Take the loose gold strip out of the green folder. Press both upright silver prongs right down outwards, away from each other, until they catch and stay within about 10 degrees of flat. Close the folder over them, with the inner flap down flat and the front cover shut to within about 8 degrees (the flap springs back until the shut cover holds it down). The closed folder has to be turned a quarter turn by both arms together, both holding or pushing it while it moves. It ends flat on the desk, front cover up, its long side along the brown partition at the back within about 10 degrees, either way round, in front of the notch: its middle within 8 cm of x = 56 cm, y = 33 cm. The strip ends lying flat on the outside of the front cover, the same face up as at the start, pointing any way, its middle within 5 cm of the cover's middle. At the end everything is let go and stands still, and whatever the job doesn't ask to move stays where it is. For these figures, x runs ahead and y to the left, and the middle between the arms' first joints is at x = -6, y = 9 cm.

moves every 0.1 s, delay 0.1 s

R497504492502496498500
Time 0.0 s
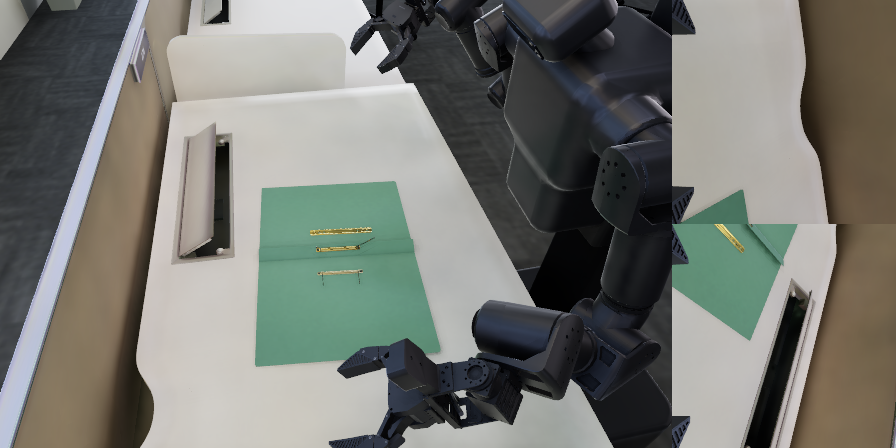C545 R513644533433560457445498583108e611656537 L496681333419558509511500599108e611675364

R493508483503493496500
R486518464507485491500
R481526449509479488500e475467545
R479531440511475486500e455458550
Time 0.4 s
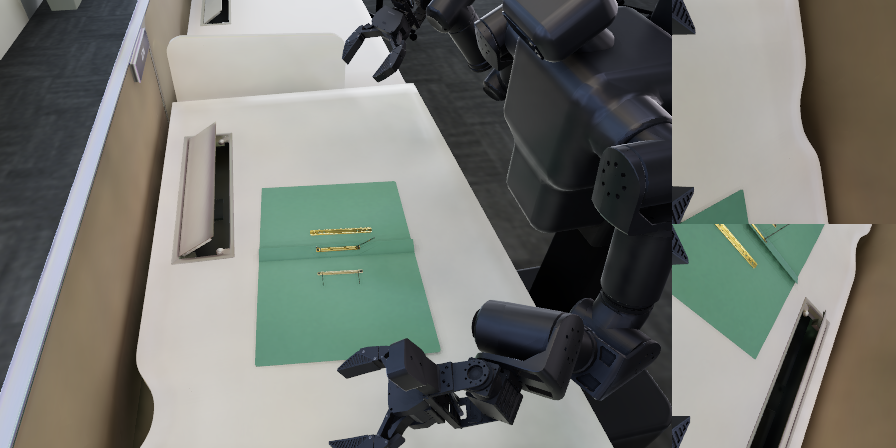C545 R509648523445568452433498574108e605651544 L496681333419558509511500599108e611675364

R479532440512474484500
R478531438512473484500
R476530439512473485500
R480525450510478488500
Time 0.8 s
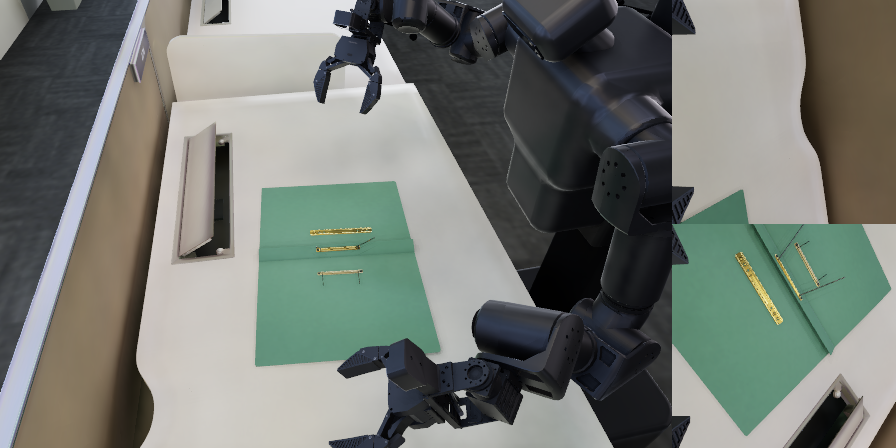C545 R500661499479584450411506546108e581635559 L496681333419558509511500599108e611675364

R482519460509482491500
R487510477506490495500
R492502490503495498500e480487496
R496499497
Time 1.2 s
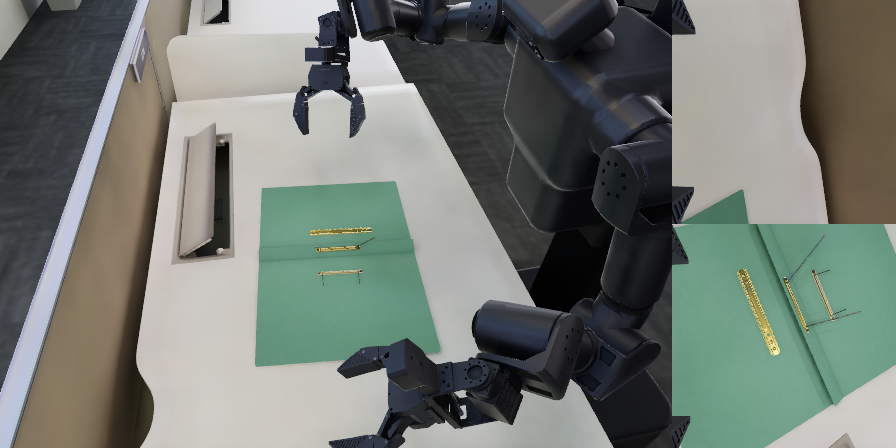C545 R495668485499590456405513528108e559624558 L496681333419558509511500599108e611675364

R498499500
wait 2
R500500499e500501500
R500501494499499500500e498502498
R500503487498498500500e495503496
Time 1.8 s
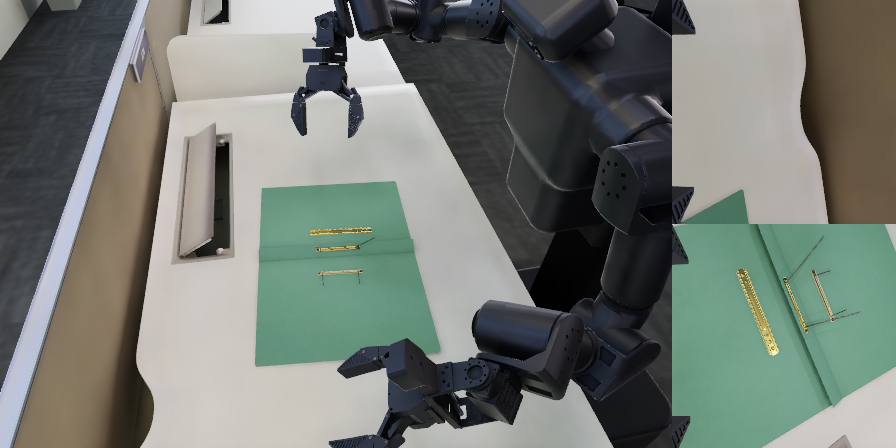C545 R494668484500590456404513527108e557623558 L496681333419558509511500599108e611675364

R502505479497497499500e491504494
R503505473497496499500e488504491
R503504467496495499500e484504489
R504504462496493499500e481504487
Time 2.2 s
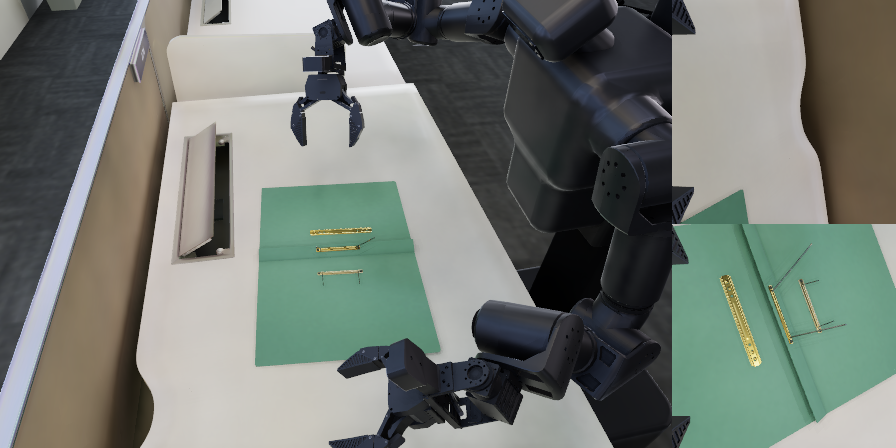C545 R495670476503588453404515522108e553624555 L496681333419558509511500599108e611675364

R506504458497492499500e479502485
R508504455497492500500e476499483
R510503455498491500500e475496482
R512503456500490500500e473493480
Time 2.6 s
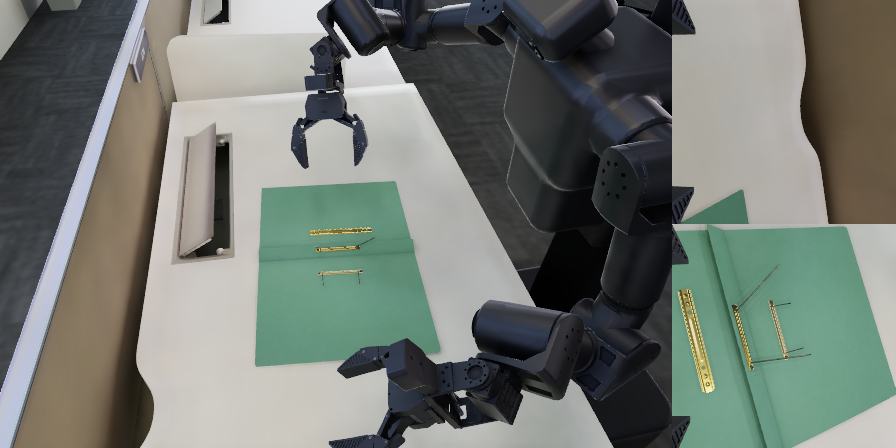C545 R498672459509586450402517511108e545624549 L496681333419558509511500599108e611675364

R513503457501490501500e471489478
R514503461502490502500e472485478
R514505467504490502500e473481478
R513506473506491502500e474477477
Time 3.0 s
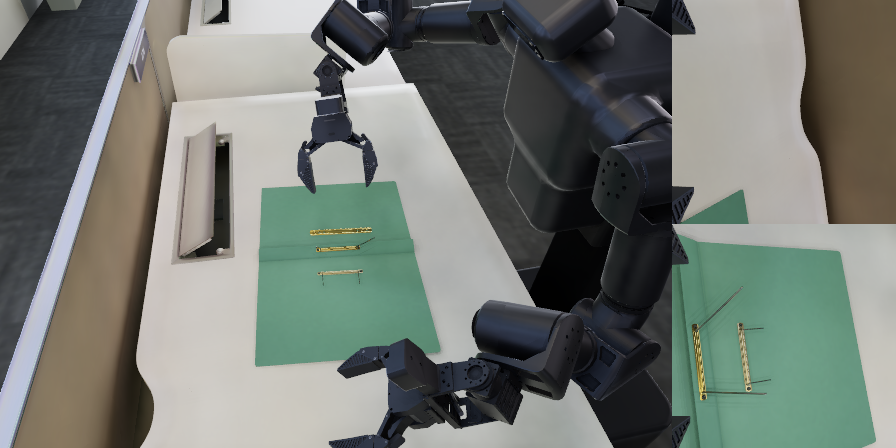C545 R503674445514587452401516500108e536621542 L496681333419558509511500599108e611675364

R510507481507492503500e476474478
R507508489509493504500e479471479
R504510496510495505500e482469480
R500509502510496506500e485468482
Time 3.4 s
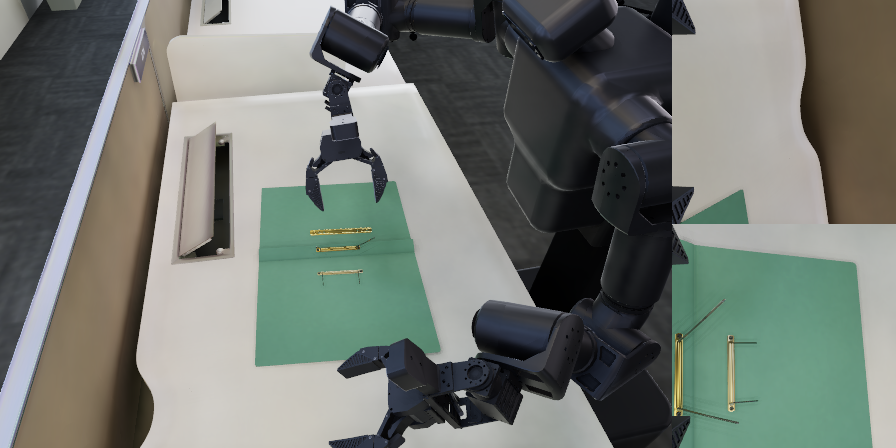C545 R508678436515592464401512490108e526609533 L496681333419558509511500599108e611675364

R495508509511497506500e488467484
R492507513511499506500e491468484
R489506516510500506500e493470487
R488504518510500505500e496473489
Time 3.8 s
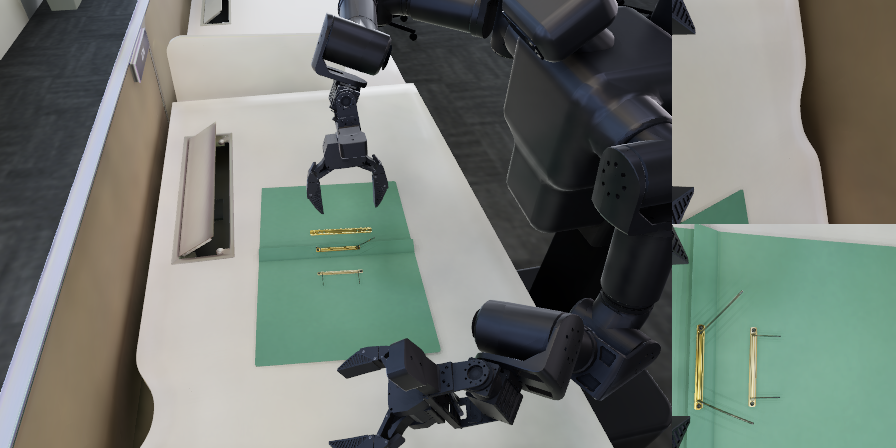C545 R507681439510597476401507489108e522599527 L496681333419558509511500599108e611675364

R488502517509501505500e497476490
R489501515507501505500e499480493
R491500512505501504500e500485496
R495500508503500502500e500491498
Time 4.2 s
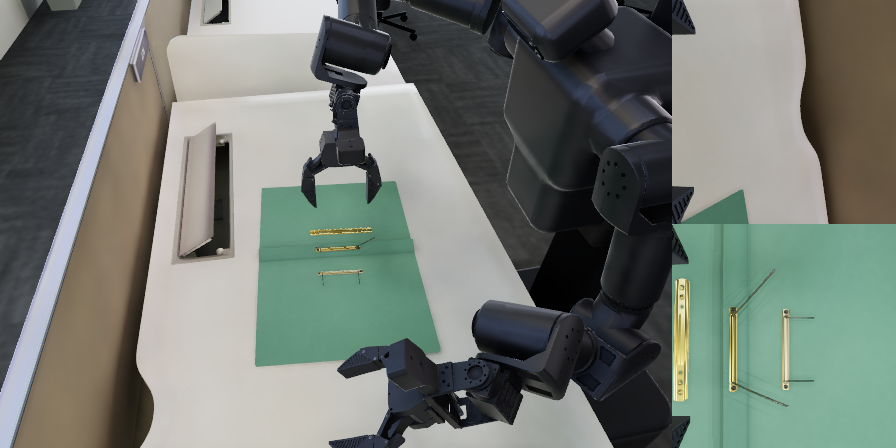C545 R502683446502599488400501491108e520589524 L496681333419558509511500599108e611675364

R498500503e500496499
hold
hold
hold
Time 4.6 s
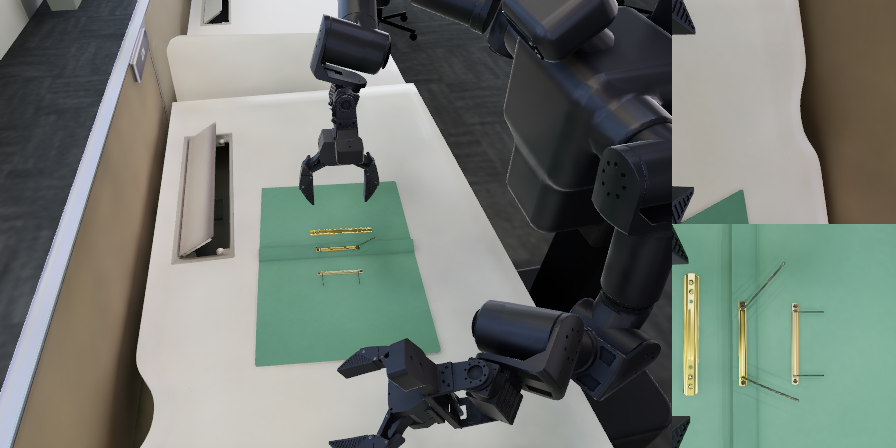C545 R501683448501599490400500491108e520587523 L496681333419558509511500599108e611675364

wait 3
R500501497502500500460
R500502495503500500460
R500504490507500501460
R501507487511501501460
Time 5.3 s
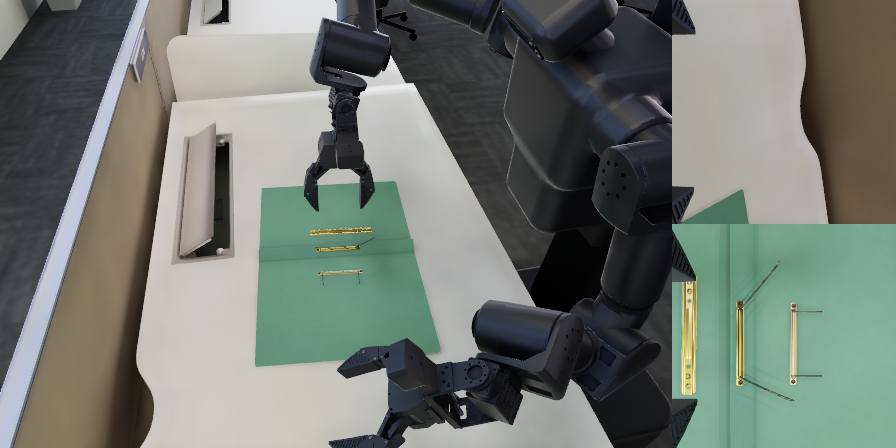C545 R501683446501600494400500491081e519586518 L496681333419558509511500599108e611675364

R502508482512500501460e490487441
R501509483513499501470e495483439
R496512488511499502483
R498517489508500501494
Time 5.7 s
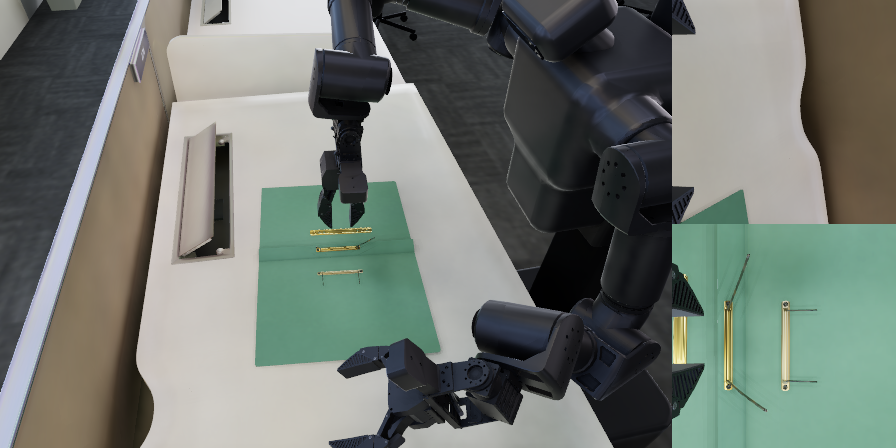C545 R502686441500600509400501491039e516583499 L496681333419558509511500599108e611675364

R501527494505501500500
R502533496e499510482
R502529500e500507490
R500521502
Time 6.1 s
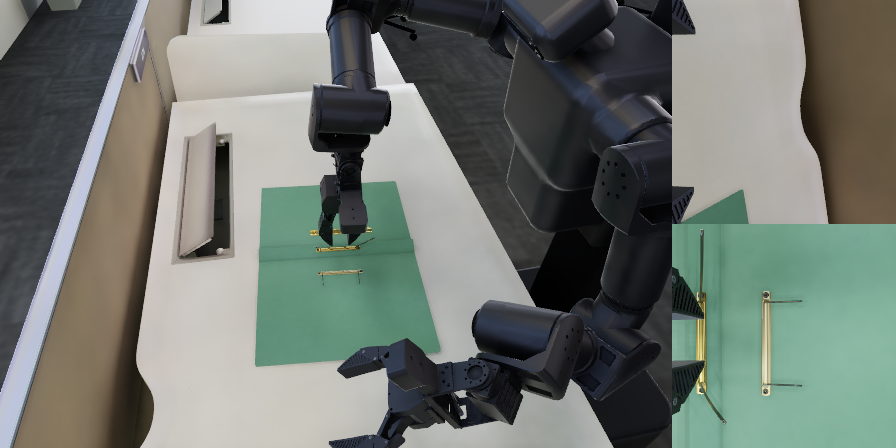C545 R502695437499599515400500491034e515587487 L496681333419558509511500599108e611675364

R500511501
R502505501
hold
hold
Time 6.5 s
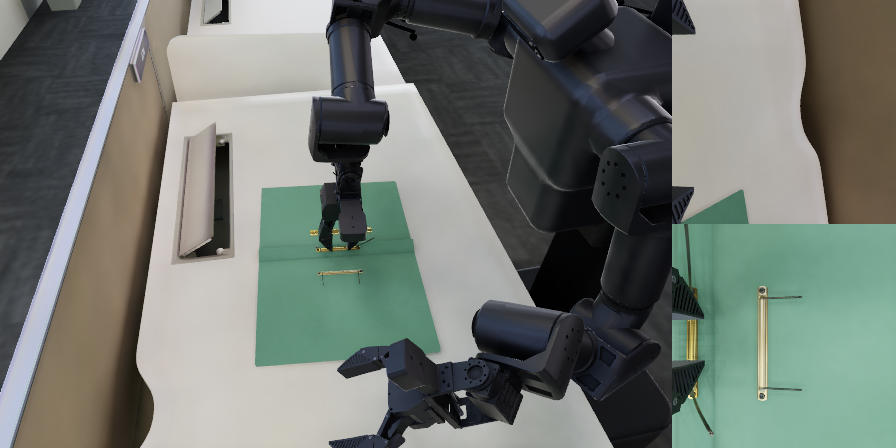C545 R502700437499599516400500491034e515588486 L496681333419558509511500599108e611675364

hold
R500503501500500500517
R500505502500500500517
R500507503500500500530
R500508504500500500522
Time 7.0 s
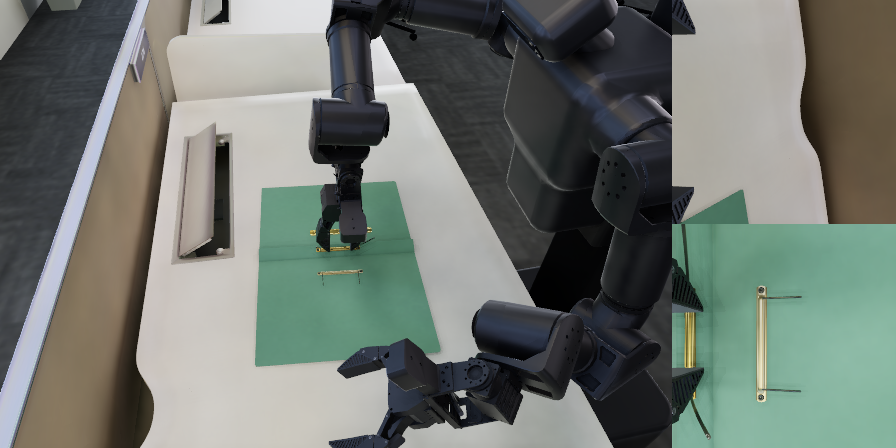C545 R502701438499599516400500491049e515589486 L496681333419558509511500599108e611675364

R500509505500500500530
R500509505500500500521
R500510505500500500526
R500510504500500500517
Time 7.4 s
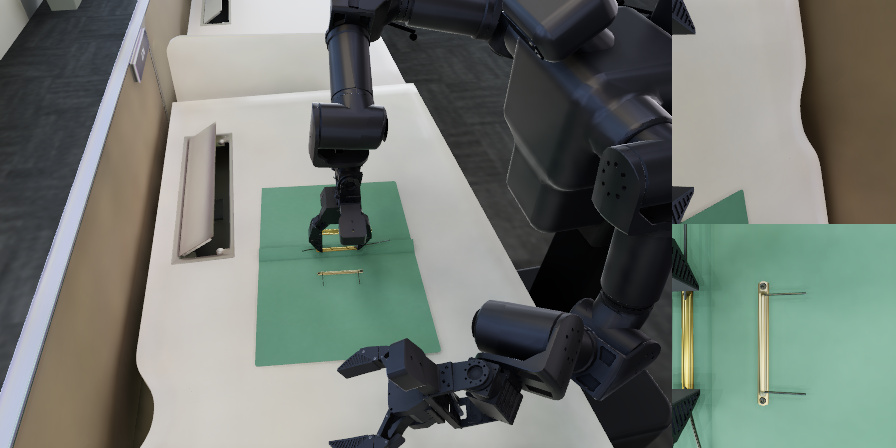C545 R501704439498599516400500491077e515591487 L496681333419558509511500599108e611675364

R500509504500500500519
R500509504500500500513
R500509504500500500513
R500509504500500500509
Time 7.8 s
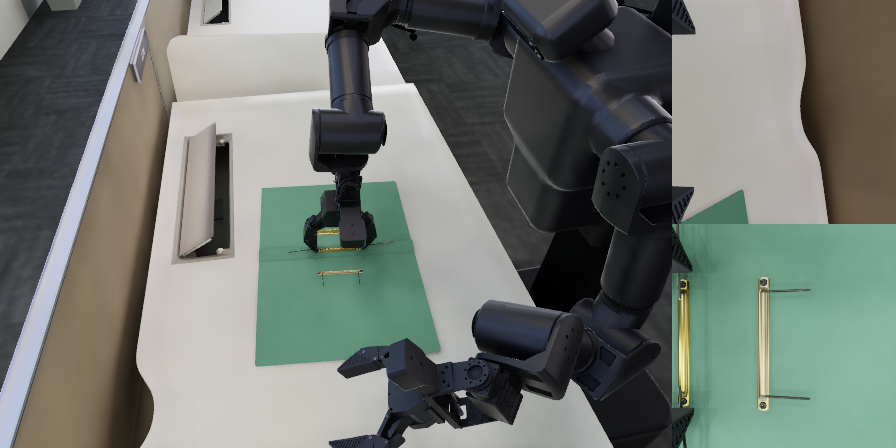C545 R501708440498599516400500490101e514593488 L496681333419558509511500599108e611675364

R500508503500501501505
R500507503
R501505503500500501500
R500503503500500502500
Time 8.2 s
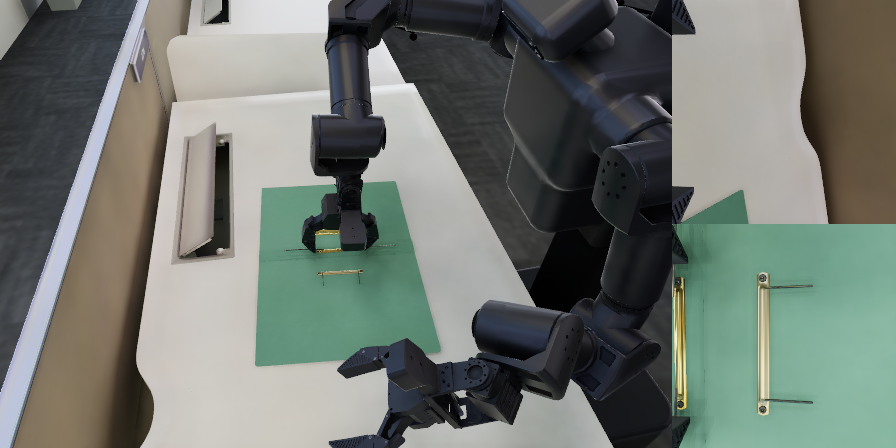C545 R501711441497599515400498491108e514595488 L496681333419558509511500599108e611675364

R501502503500500499500
R502502503501500495500
R502501504501501495500
R500501505501501496500
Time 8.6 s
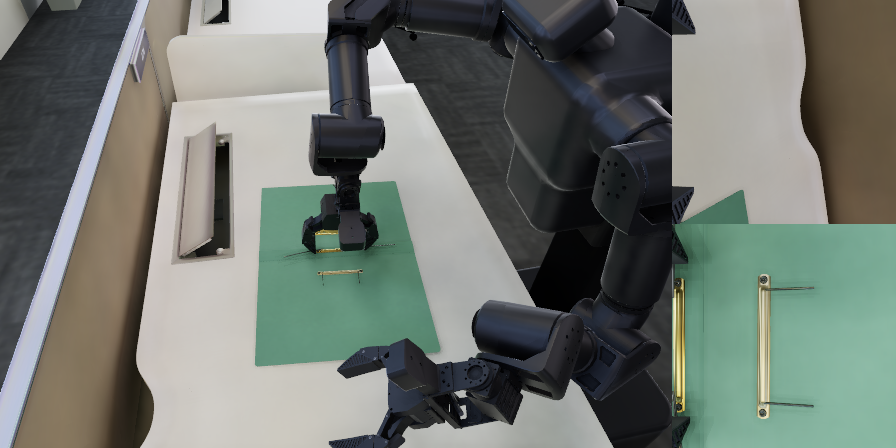C545 R502711441499599515400501491108e514595488 L496681333419558509511500599108e611675364

R500501504
R500502504501500500500
R500502502
R500501502
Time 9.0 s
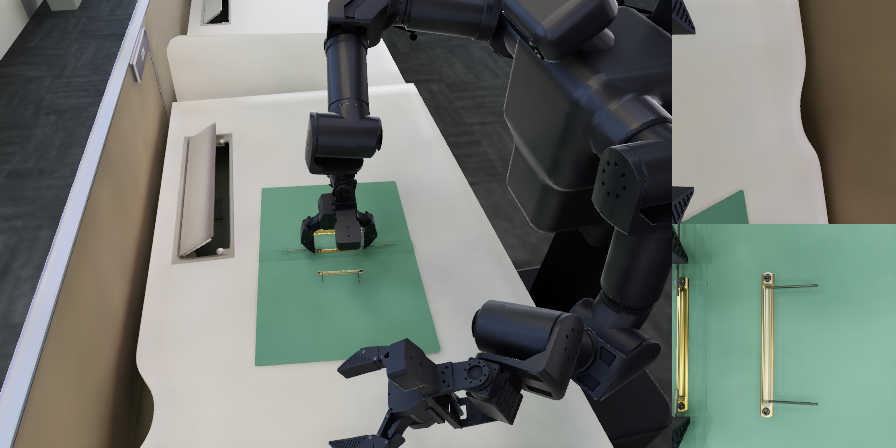C545 R501711442502599516400503491108e514594488 L496681333419558509511500599108e611675364

R501501502e500505503
R501501502e500505503
R502501501
hold
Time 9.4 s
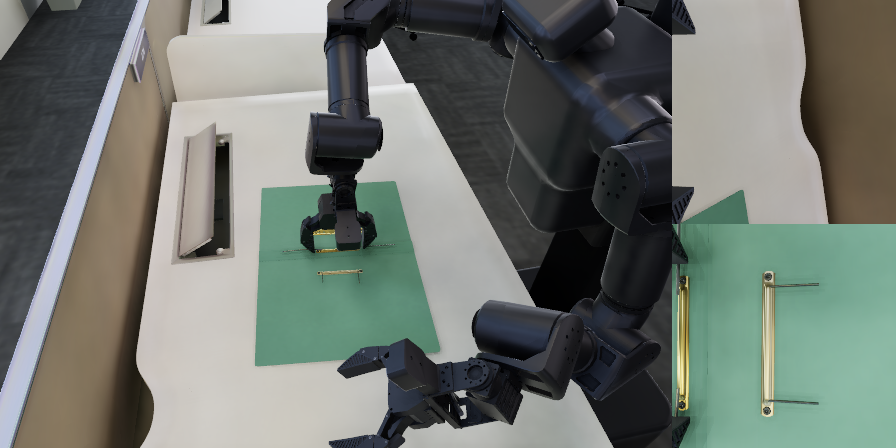C545 R501711442501599516400503491108e514595489 L496681333419558509511500599108e611675364

R501501501
hold
R501503500500500503500
R500504498499500507500
R501503499500500502500
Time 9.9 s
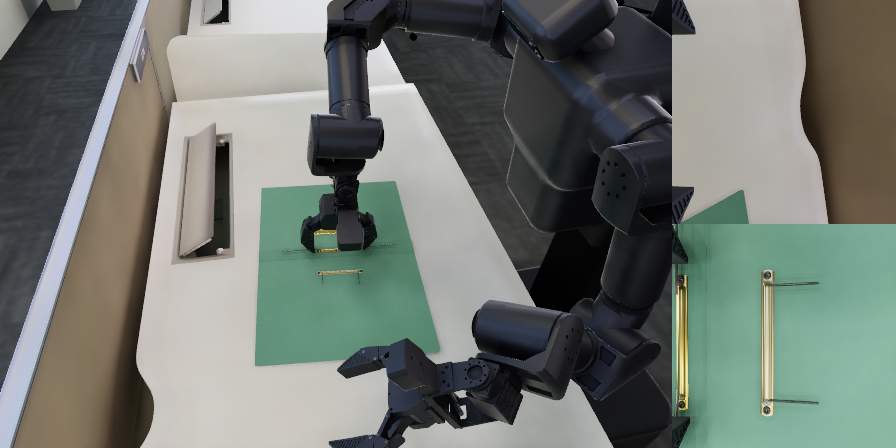C545 R501711442498599516400499491108e514596489 L496681333419558509511500599108e611675364

R503504500500500496500
R502504501500500495500
R502503502500499496500
R502503501
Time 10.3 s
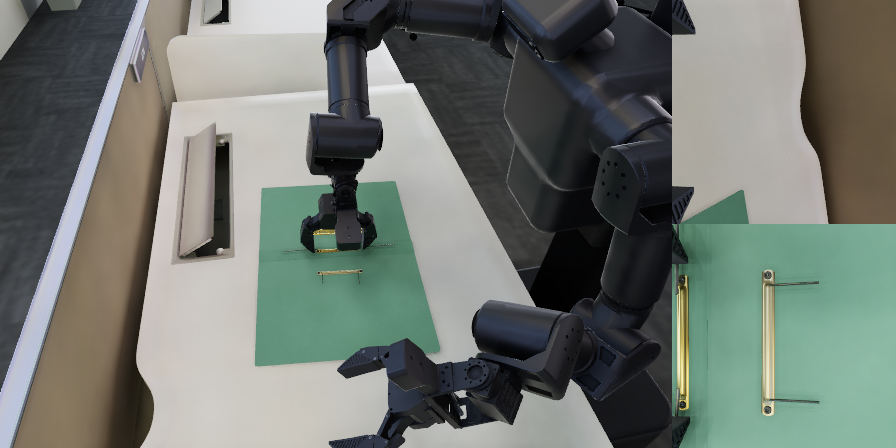C545 R501711442501599516400502491108e514596489 L496681333419558509511500599108e611675364

R501504501500500500500
R501504501
R502504501
R502504501
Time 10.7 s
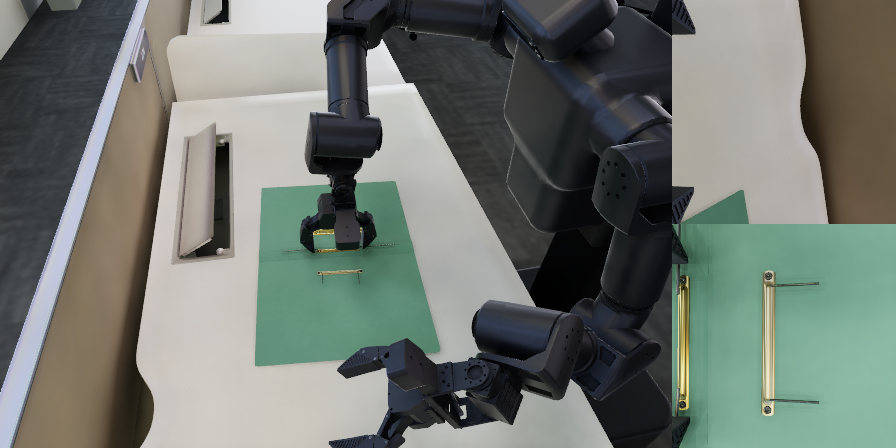C545 R501711442502599516400503491108e514595489 L496681333419558509511500599108e611675364

R502504501
R502504501
R502504501
R502504501
R502504501
R502498501
R502493501
R502480502
R499468502
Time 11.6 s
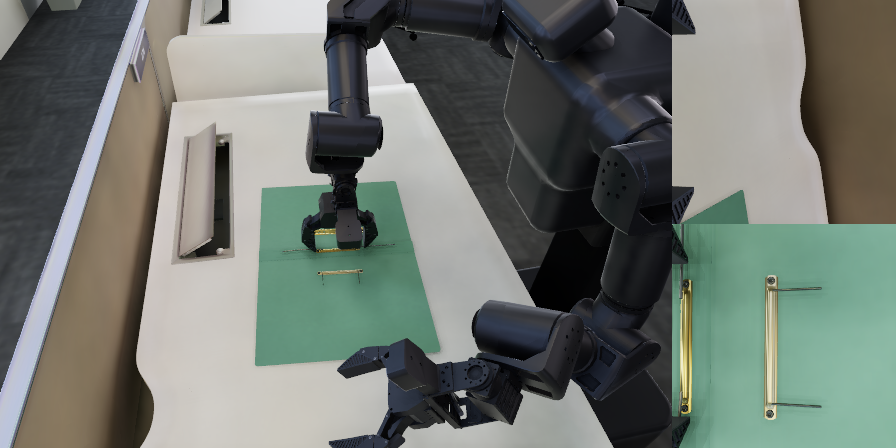C545 R502711442502599516400503491108e514595489 L496681333419558509511500599108e611675364

R497469503498513503460
R497475506497525504460
R498483510497530503460e501494520
R498486511497531503460e502486522
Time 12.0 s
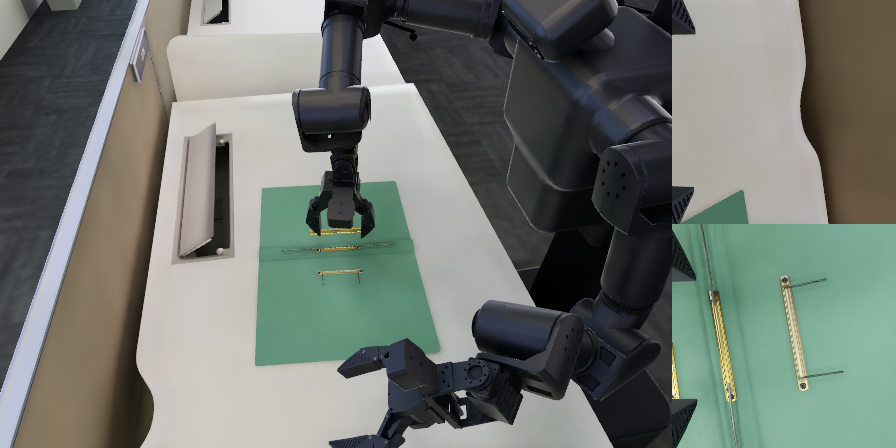C545 R503699445503599513401501514081e514591496 L496681333419558509511500599108e611675364

R495489513498531504466
R494493512498531504476
R497496511498531504488
R499497510498530504500
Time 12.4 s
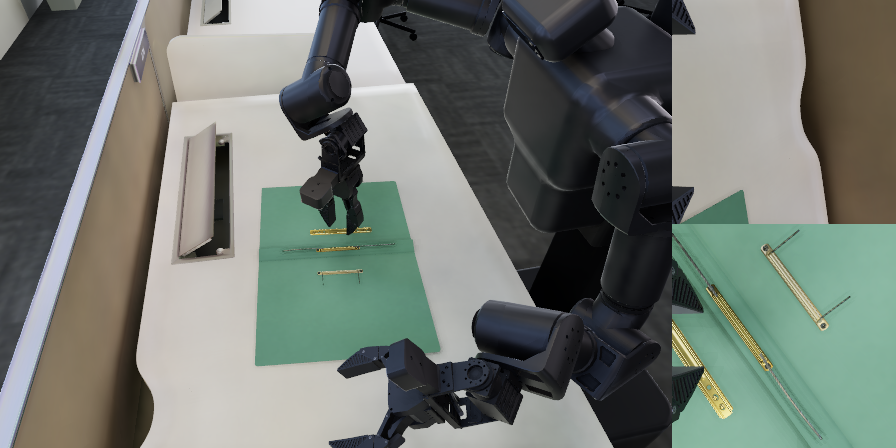C545 R502696448503600509414498552043e515587503 L496681333419558509511500599108e611675364

R500498510497530503500
R501498509497530503500
R501499510497530503500
R502499509497530503500
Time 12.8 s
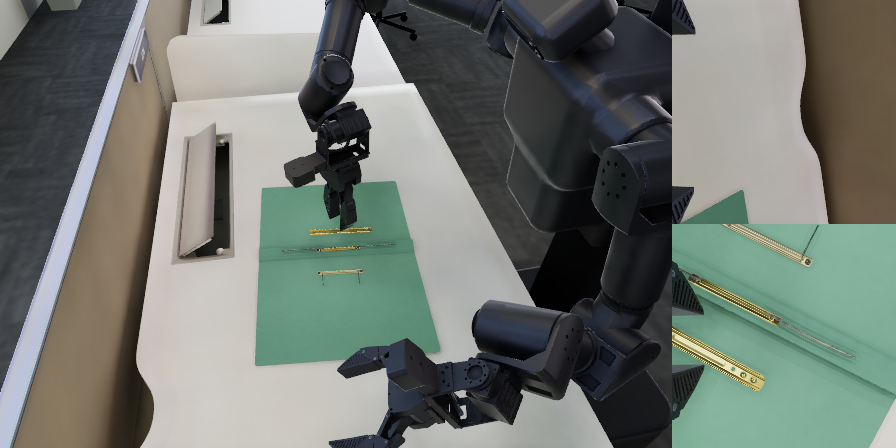C545 R502696451501600504446497584040e518587516 L496681333419558509511500599108e611675364

R502499508497528503500
R504499507497525502500
R504499504498515501500
R503499502499508500500
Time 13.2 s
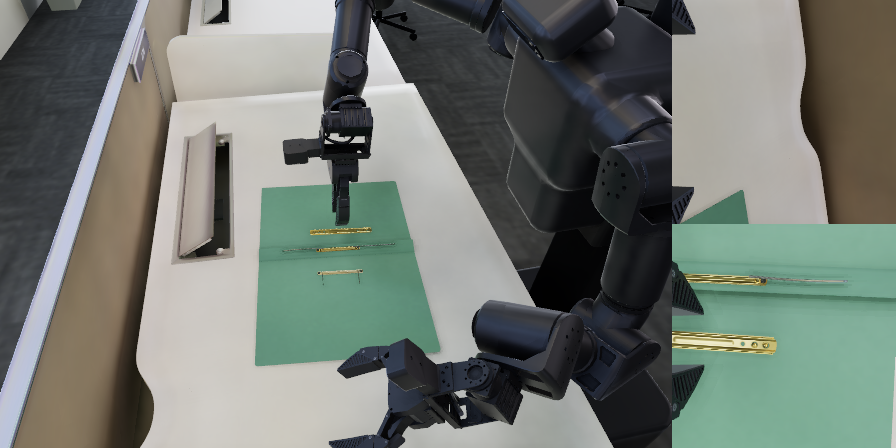C545 R502696455497600500487500599040e522590526 L496681333419558509511500599108e611675364

Re502510505
Re501509504
R500500498
R499499498
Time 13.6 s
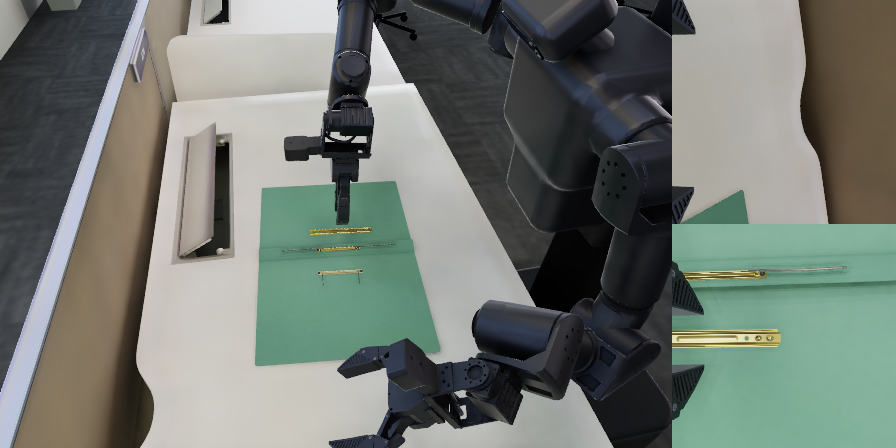C545 R503696456497600500492500600040e522592529 L496681333419558509511500599108e611675364

R499499499
R499498499
hold
hold
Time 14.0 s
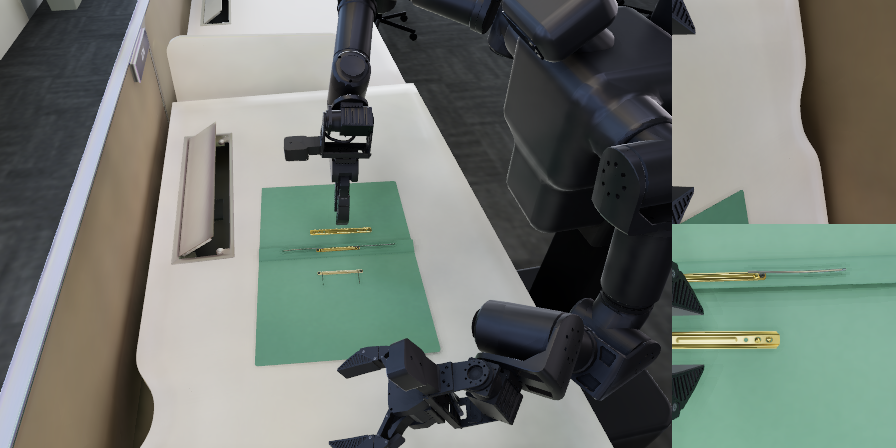C545 R502695455497600500492500600040e522593529 L496681333419558509511500599108e611675364

L499499500e499500500
L495497499498501501500e498500498
L489493498495502502500e496499496
L484490497492503503500e494499494
L479486497489503504500e491498493
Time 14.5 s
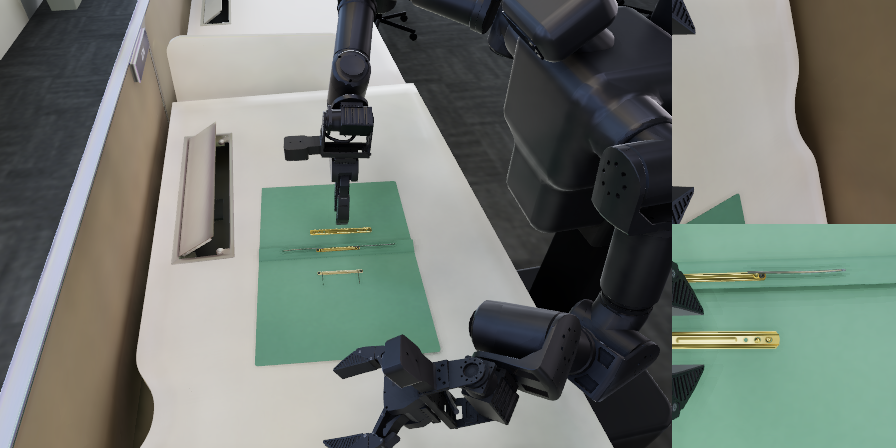C545 R502695455497600500492500600040e522593529 L493680333418557507512505599108e610675363

L474483498487504506500e490498492
L469478500485506507500e488497490
L467475501483506507500e485496488
L464470504481506509500e484495487
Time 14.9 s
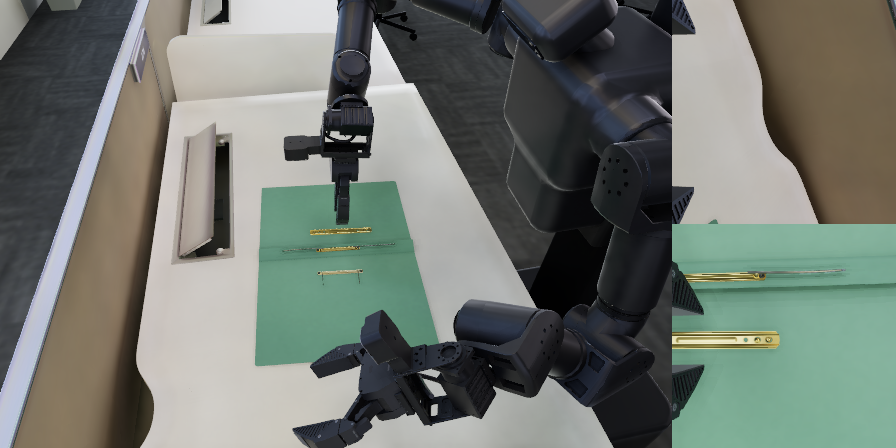C545 R502695455497600500492500600040e522593529 L482672331414551501517526595108e606674360

L461466509479508510500e483494485
L460464512478509511500e482492484
L460460517477510512500e481491483
L461460523476511512500e480489483
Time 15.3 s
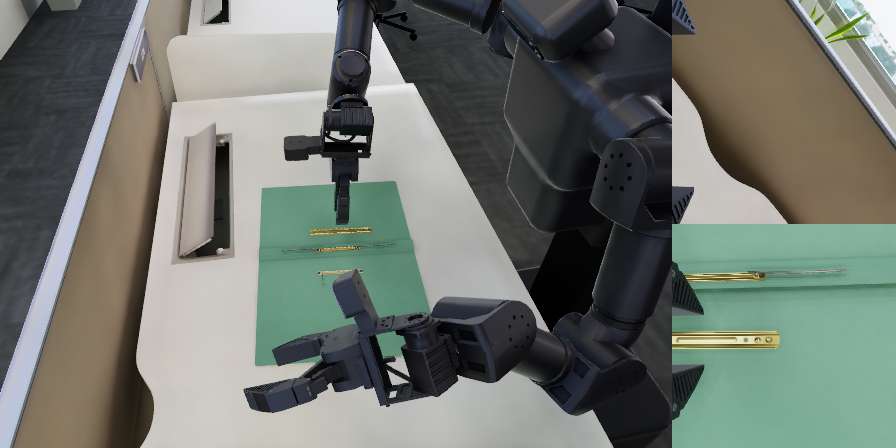C545 R502695455497600500492500600040e522593529 L469659334408539498520552583108e600672355

L463458530475512513500e480488482
L466460536475513514500e481487482
L470463543475514515500e482485482
L475468548474515515500e482484481
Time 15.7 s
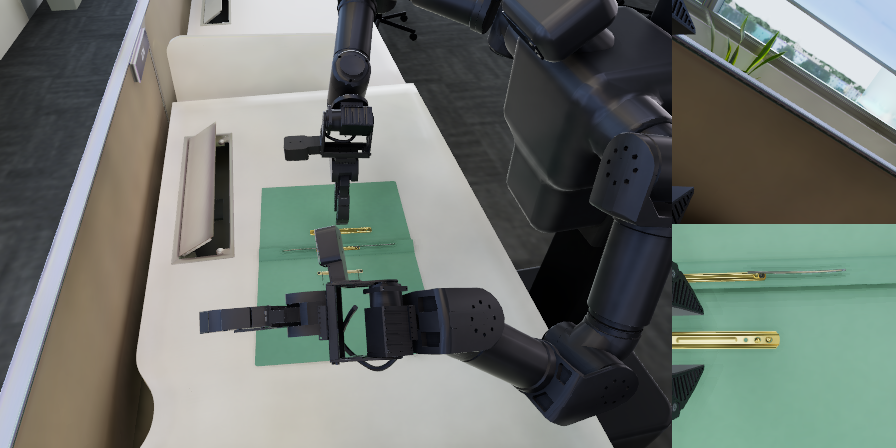C545 R502695455497600500492500600040e522593529 L452640347402517504517584551108e592666346

L481475553474517514500e482482481
L487483555475518513500e483481481
L494492556476519512500e484480481
L501502555476520510500e485479482
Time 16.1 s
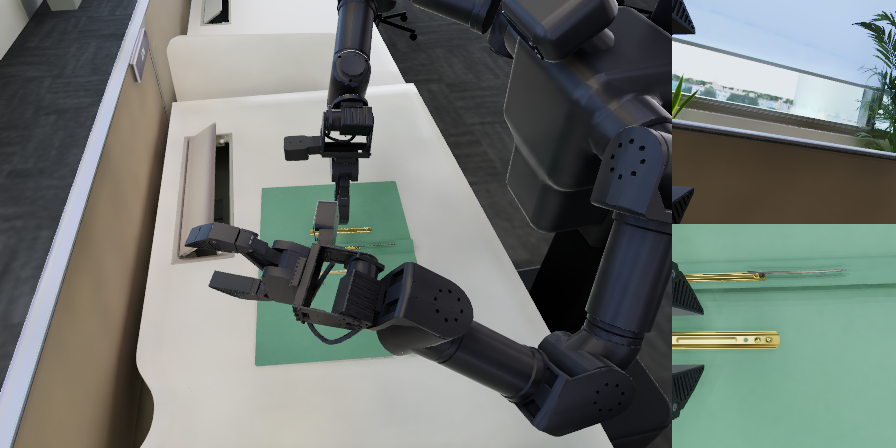C545 R502695455497600500492500600040e522593529 L446630369403502525506599514108e586659339

L508512551477521508500e487478482
L514522545478522507500e488478482
L520531538479522505500e490477483
L526539529481522501500e492477483
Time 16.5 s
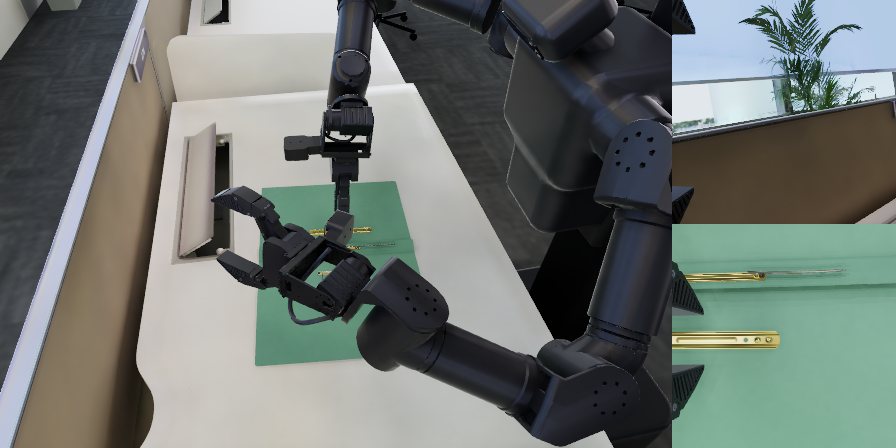C545 R502695455497600500492500600040e522593529 L450636390416503554492598482108e581651331

L531544519482521499500e493477484
L535547508483520497500e495478485
L539549499485519495500e496478485
L542547489487518493500e498478486
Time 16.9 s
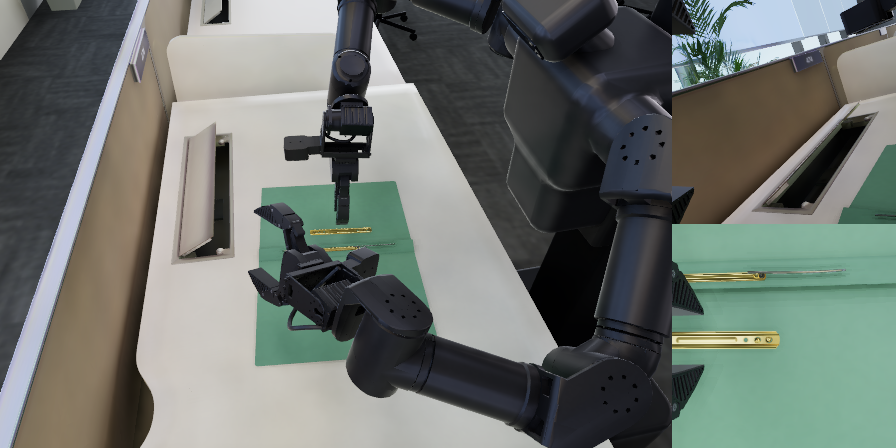C545 R502695455497600500492500600040e522593529 L463651398434518573485592464108e579643326

L545545481488516491500e499479487
L546541475489515489500e500480488
L546536471491513488500e500481489
L545529468492510488500e502482490
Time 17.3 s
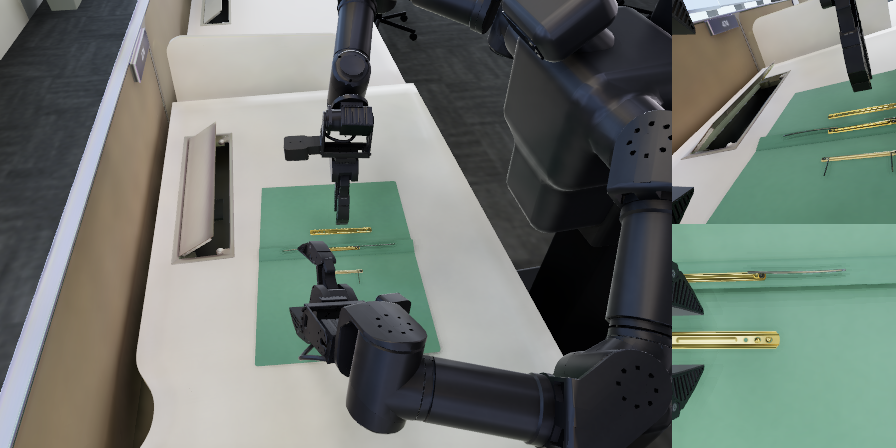C545 R502695455497600500492500600040e522593529 L484672391460540582486586451108e578634320

L544524466493509488500e504484490
L543519467495508488500e503486492
L539514469496506488500e504487493
L536510471497504489500e504488493
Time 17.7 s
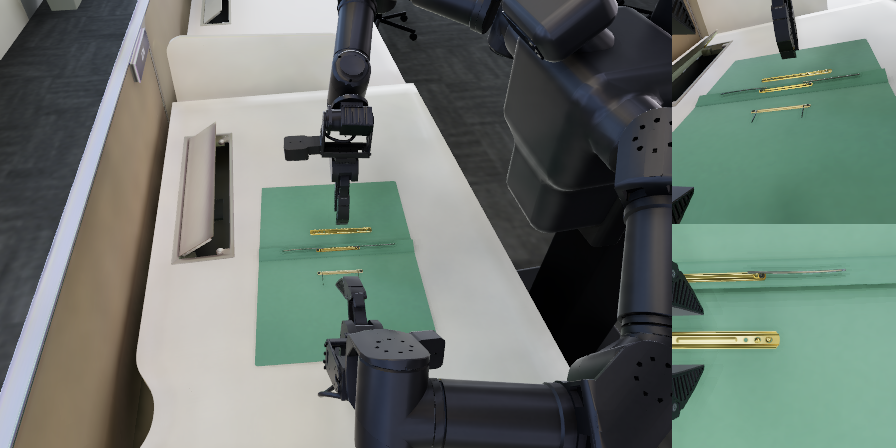C545 R502695455497600500492500600040e522593529 L503681378479552583494584446108e579628316

L531506475497503491500e505490494
L526504478498502492500e504492495
L521502483499501493500e502494497
L515501487499501495500e501495498
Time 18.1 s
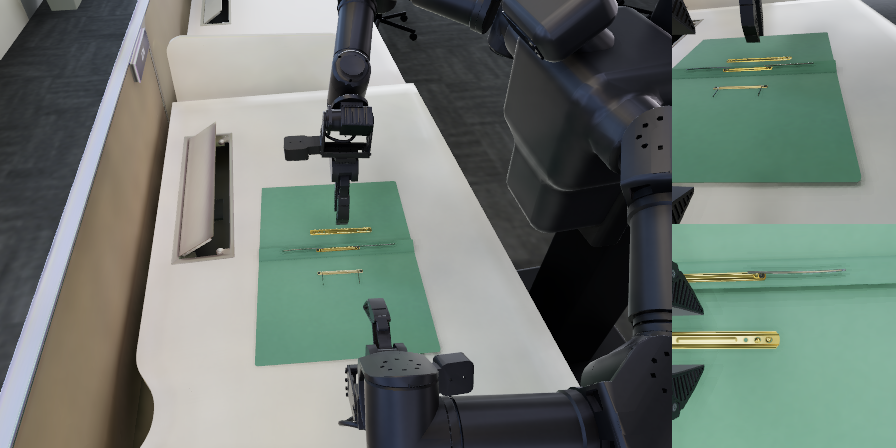C545 R502695455497600500492500600040e522593529 L516683369490556582502583444108e581624314

L508500493499501497500e500497499
L502500497e500498500
hold
hold
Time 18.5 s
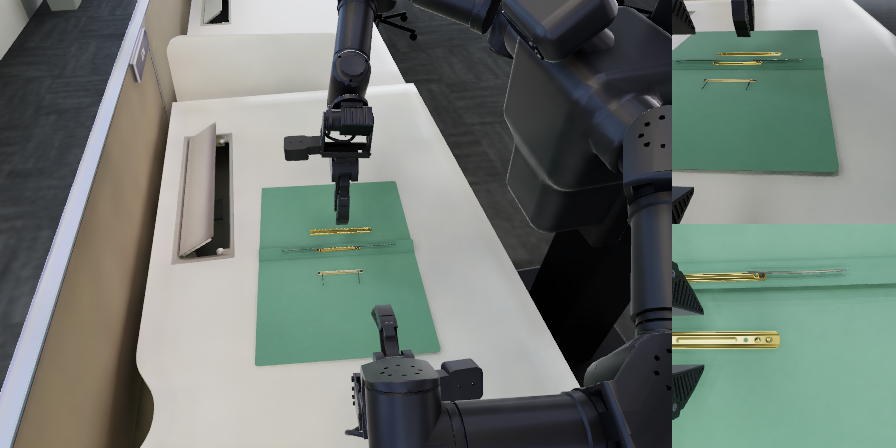C545 R502695455497600500492500600040e522593529 L519684367493557582505582443108e581623314

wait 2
R500505500 L500504501498500500494
R501510500 L500509503496500500494
R502517500 L499518508491500499494
R502522499 L499526511488500499488e499494499
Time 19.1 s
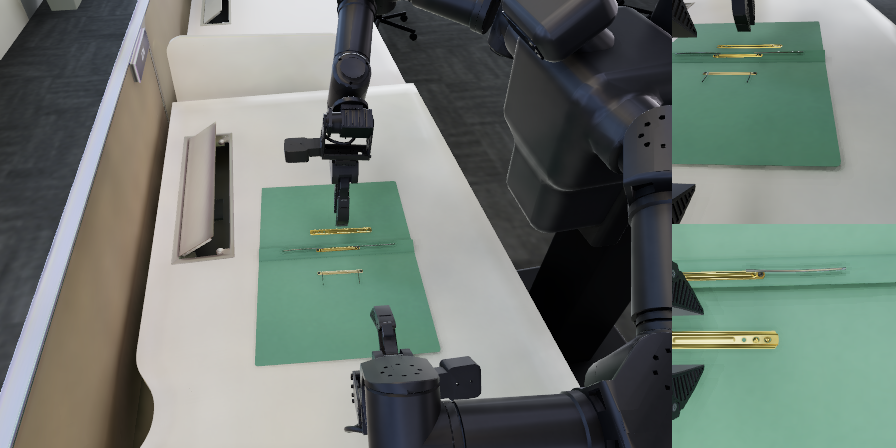C545 R502697455497600499492500600040e522594528 L518686367492561579506579439104e581623314

R502522500e498516497 L500531513486501499488e498495499
R502519500e499516498 L501533512485501498488
R502513500 L501526510491501499488
R501509500 L502518508496501500488
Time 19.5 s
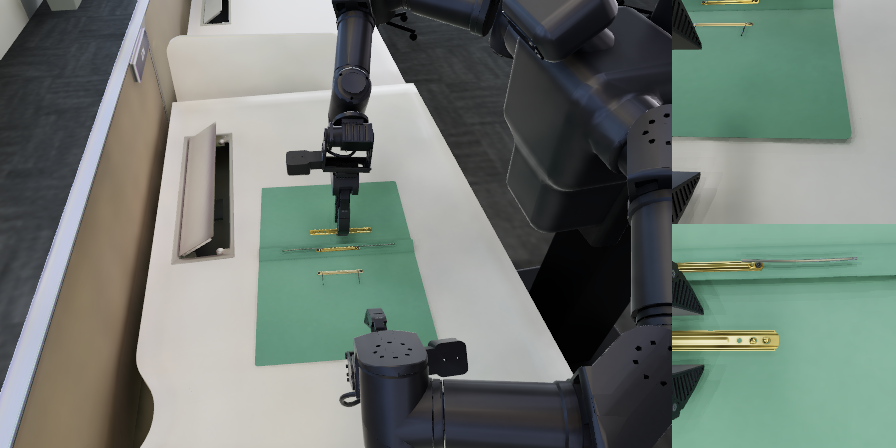C545 R503705455497600500492500600040e521598527 L517698372493575566507566425091e580622314

R500504499500500500494 L502513504498500499488
R500502499500500500494 L502511503500500499488
R500501500500500500488 L501508501500500500488
R500501500500500500488 L501505500500500500488
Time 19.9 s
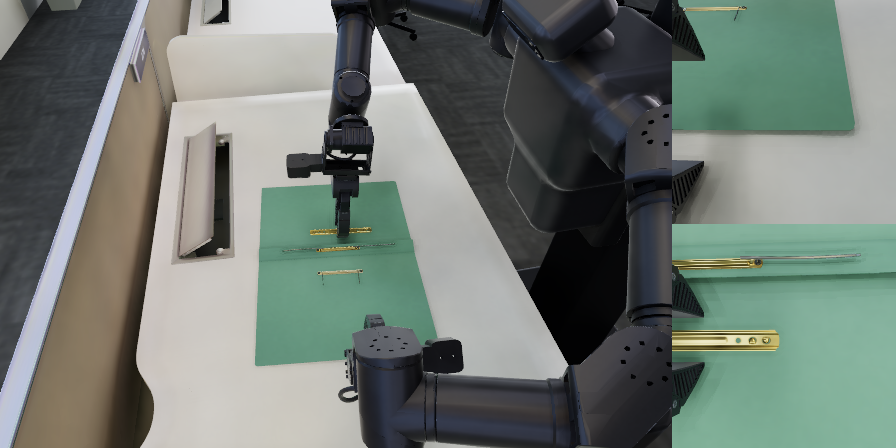C545 R503706455497600500492500600035e521599527 L517703373494577564506564424077e579624315

R500501500500500500488 L501503501500500500488e499496499
R500501500500500500488e501505502 L502503501500500499488e499496499
R500501499500500500488e501505502 L503503499499501499488
R500501500500500500488 L502503500500500499490
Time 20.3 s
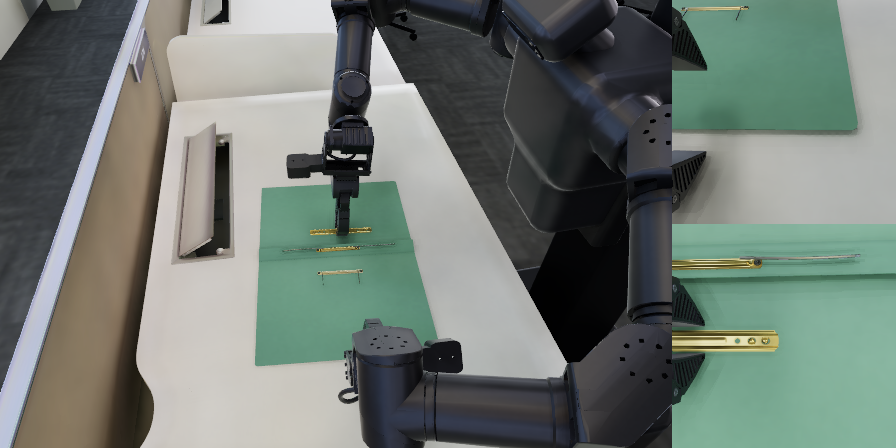C545 R503706455497600500492500600020e521600527 L517703373493576564507564424063e579623315

R500501500500500500490 L502502500500500500493
R501501500500500500491 L501502501
R501501500500500500495
R501501500500500500495
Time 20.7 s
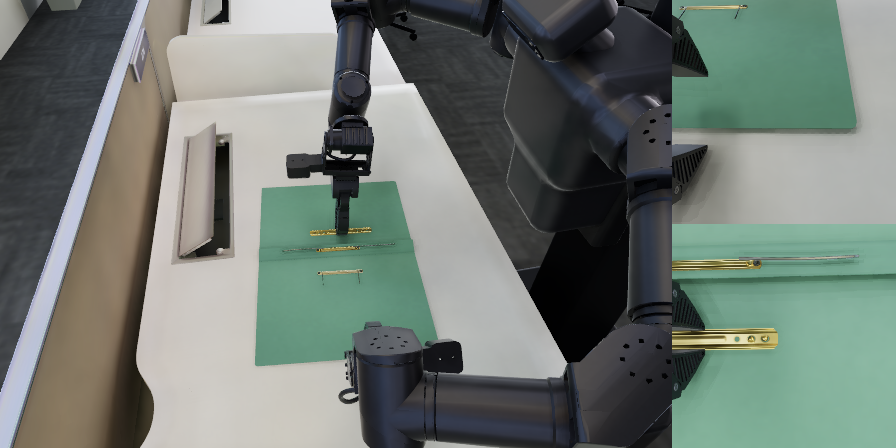C545 R503706455497600500492500600016e522600527 L517703373493576564506564424055e579623315

R501501500500500500495
R501501500500500500504 L500501507
R501501500 L499501513
R501501501 L500501515
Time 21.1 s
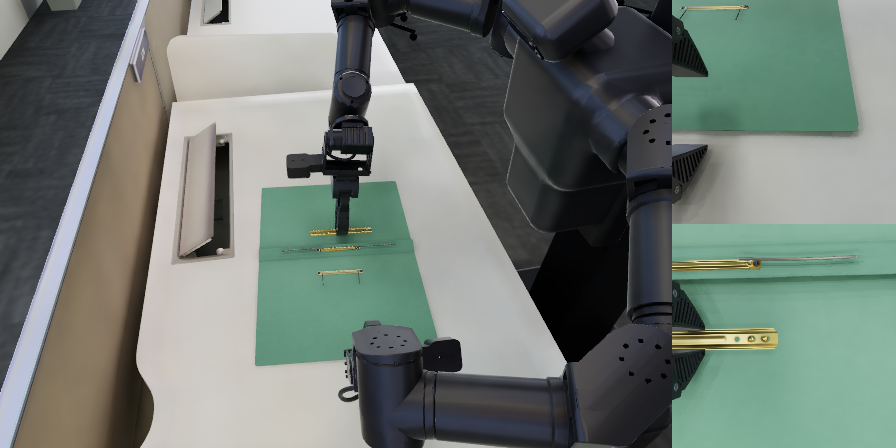C545 R503706455496600500492500600016e522600527 L517703375493577564507564424055e579623315

R501501501 L501501513
L501501511
L501501513
L501498514504501499500
